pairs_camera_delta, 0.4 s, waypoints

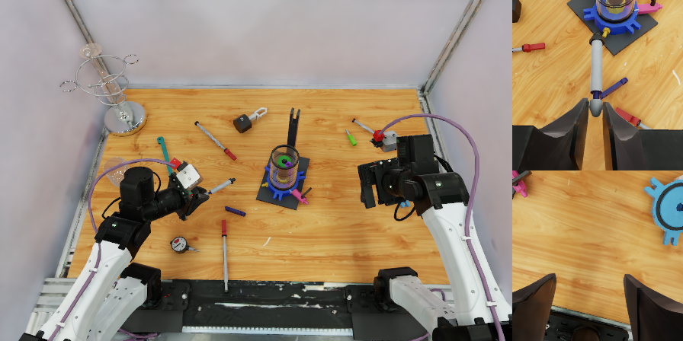R 296 56 842, -13 -5 99, 97 -22 12, 66. L -133 61 876, 74 -30 60, 58 73 -36, 11. Camera 962, -2 -50 -86

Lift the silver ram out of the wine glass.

R: position x=+0 y=-4 z=-2 rotation rx=+1.4 ry=+0.0 rz=+0.1 grip=-1 | L: position x=+157 y=+37 z=+22 rotation rx=+2.7 ry=+12.8 rz=-1.3 grip=-11
